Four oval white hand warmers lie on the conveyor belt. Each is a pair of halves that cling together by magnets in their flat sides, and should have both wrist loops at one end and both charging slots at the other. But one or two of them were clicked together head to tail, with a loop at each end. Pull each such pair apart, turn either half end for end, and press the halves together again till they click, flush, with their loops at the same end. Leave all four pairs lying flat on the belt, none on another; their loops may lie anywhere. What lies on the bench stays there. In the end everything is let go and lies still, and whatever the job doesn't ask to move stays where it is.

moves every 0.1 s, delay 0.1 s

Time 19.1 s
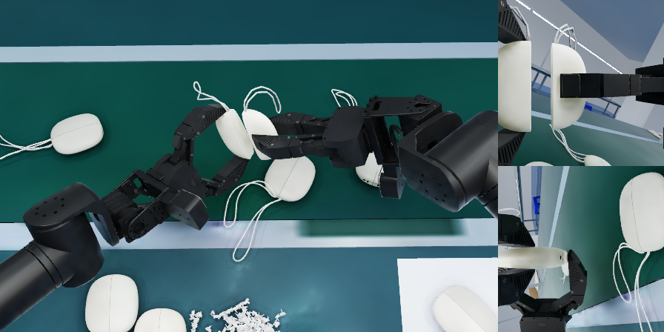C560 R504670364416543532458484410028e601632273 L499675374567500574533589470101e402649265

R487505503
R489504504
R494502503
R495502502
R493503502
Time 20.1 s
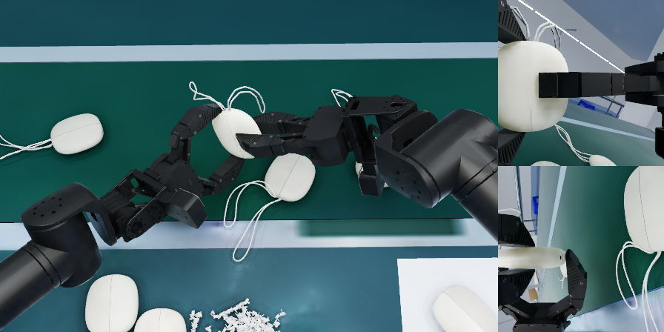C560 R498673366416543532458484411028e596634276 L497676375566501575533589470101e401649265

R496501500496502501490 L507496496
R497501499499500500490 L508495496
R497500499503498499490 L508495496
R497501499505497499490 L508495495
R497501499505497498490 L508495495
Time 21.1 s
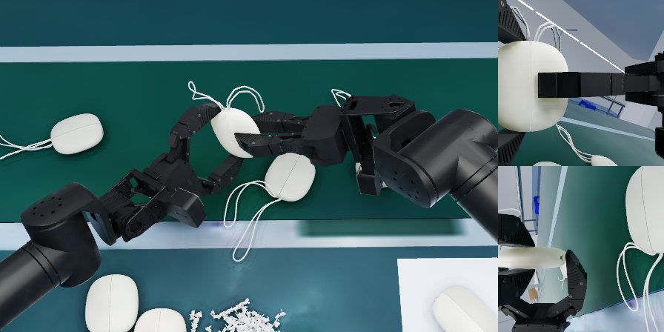C560 R497673367416543532458485410028e596634276 L496677375566501575533590470101e401649265

R497501499 L508496496
R497501499 L508496496
R497501499 L508496495
R497501499 L508496495
R497501499 L508496495
R501499497500500500532 L508496495
R505497496500500500532 L508496495
R506497496499500500528 L506497497
R507499498499500500512 L497502502
R510496497 L488507503493497502490
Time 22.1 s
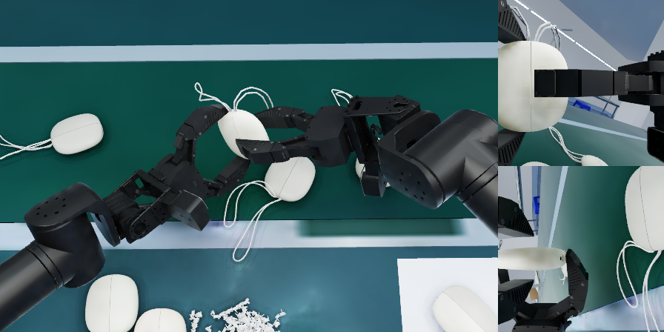C560 R499672366415543532458485410057e598633275 L500675373568500574533589470101e401649265

R515494495 L480511503486496503490
R524490493 L477509500484496503490
R530488490 L477509498483495502490
R531487491 L477510496482495502490
R527489491 L478511496482496503490
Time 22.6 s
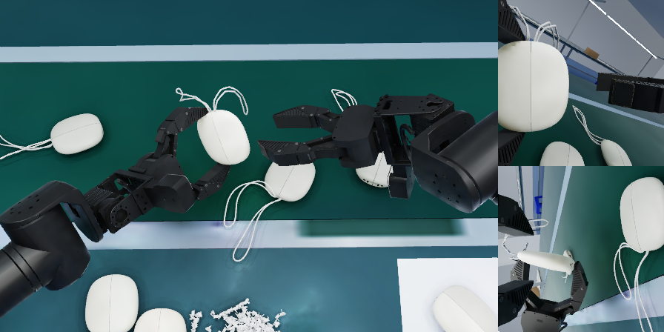C560 R507667362415542532459484410058e605630272 L490681374562522576532581451101e395646263

R515495495 L477509497483495503490
R505500498 L477507497483495503490
R500501498 L477508496483495503490
L476508498483495503490
L476509498483495503490
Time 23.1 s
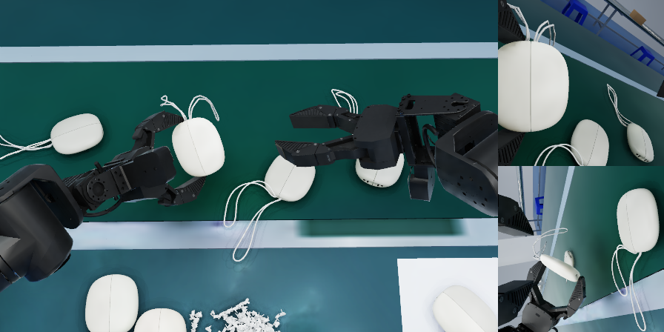C560 R514664360415543532458485410058e610628268 L477690371552554566532560426101e390640262

L476509498483495503490
L476511498483495503490
L476512499482495503490
L479514498482495503490
L479515499482495504490e513498517
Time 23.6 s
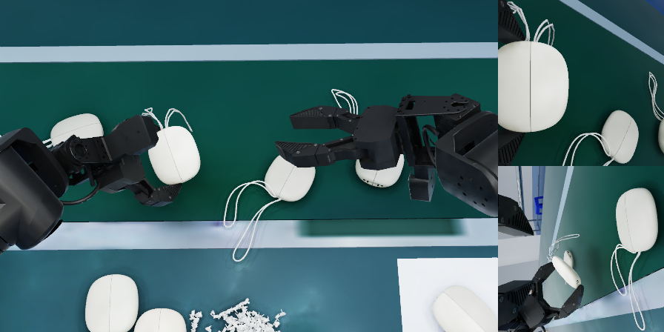C560 R514664360415543532458484410058e610628268 L465697368544575550535537414101e391636267

L482519498482495504490e517498519
L484520500482494503490
L488521500483495503490
L492519501486495503490
L494515500490496502490
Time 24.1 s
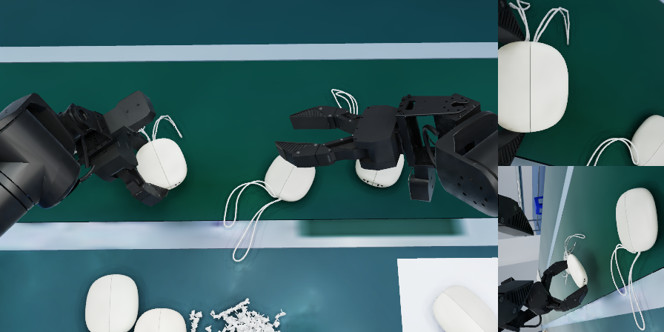C560 R514664360415543532458484410058e610628268 L457708367534591524541508409101e401634277

L495512501494498502490
L497511501496499501490
L500509500497499500490
L499507500497499500490
L499504500
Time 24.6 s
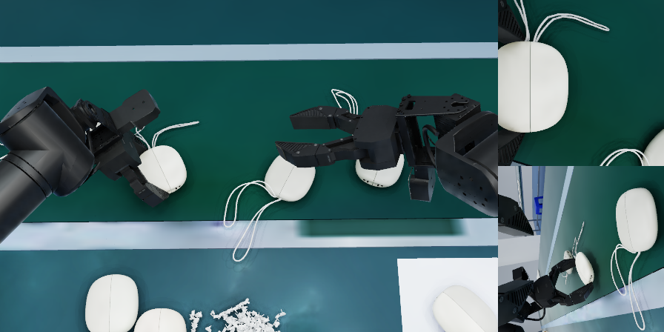C560 R514664360415543532458484410058e610628268 L456714367531594516544500410101e407634282

L500504501
L500506501
L500508500
L499506499
L499503499
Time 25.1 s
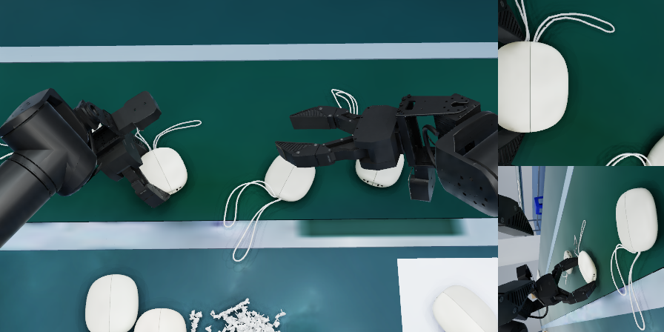C560 R514664360415543532458484410058e610628268 L456716367531594515544500410101e409634282

hold
hold
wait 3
L500499499500500500514
L500498499500500500508
L500493500500500500506
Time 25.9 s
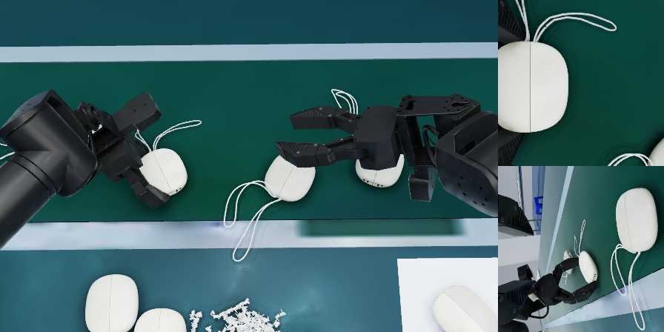C560 R514664360415543532458484410058e610628268 L456717367531594515544499410103e409634282

L500487500
L500473501
L500463501
L500457502
L500456502
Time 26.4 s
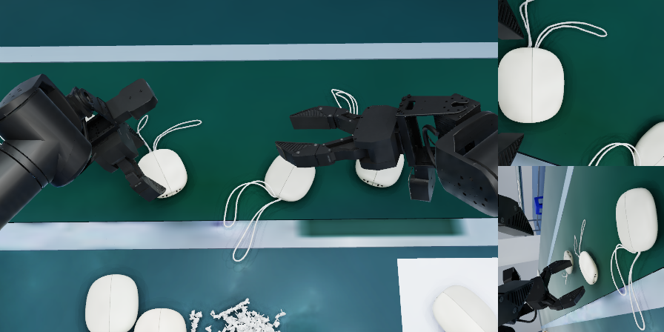C560 R514664360415543532458484410058e610628268 L456706367531594514544499410108e406630283

L500473502
L500491502
L500501498
hold
hold
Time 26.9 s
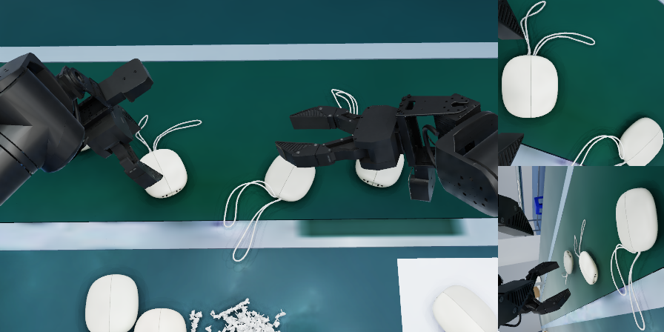C560 R514664360415543532458484410058e610628268 L456697367531594515544500410108e404626283

hold
hold
hold
hold
hold
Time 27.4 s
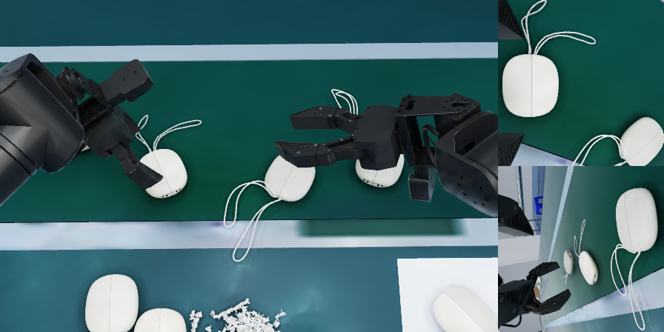C560 R514664360415543532458484410058e610628268 L456697367531594515544500410108e404626283

hold
hold
hold
hold
hold
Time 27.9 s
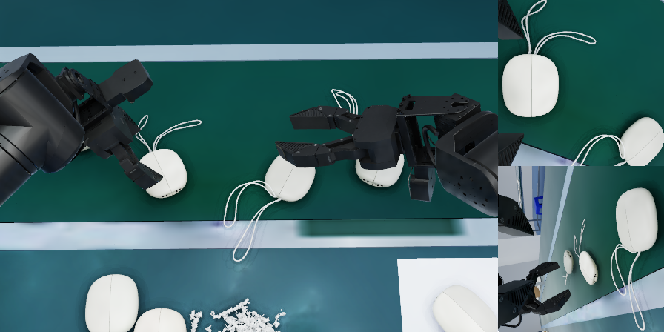C560 R514664360415543532458484410058e610628268 L456697367531594515544500410108e404626283

done
